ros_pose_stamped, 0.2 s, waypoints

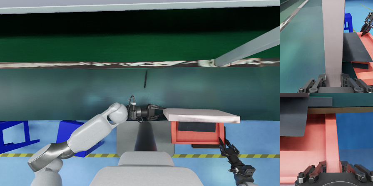R 28 -478 -39, 58 0 -82, -1 -100 0, 28. L 207 -118 40, -2 -90 -44, -100 4 -5, 30. Camera 296 0 849, 2 4 -100, -1 -100 -4
right_pose: {position: {x: 0.0284, y: -0.4780, z: -0.0388}, orientation: {x: -0.953, y: 0.005, z: -0.304, w: 0.001}}
right_gripper: {position: 0.0276}
left_pose: {position: {x: 0.2065, y: -0.1176, z: 0.0398}, orientation: {x: 0.576, y: -0.623, z: 0.382, w: 0.365}}
left_gripper: {position: 0.0298}

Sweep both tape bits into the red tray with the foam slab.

right_pose: {position: {x: 0.0282, y: -0.4781, z: -0.0389}, orientation: {x: -0.953, y: 0.005, z: -0.303, w: 0.000}}
right_gripper: {position: 0.0000}
left_pose: {position: {x: 0.1795, y: -0.1195, z: 0.0426}, orientation: {x: 0.578, y: -0.624, z: 0.380, w: 0.363}}
left_gripper: {position: 0.0000}
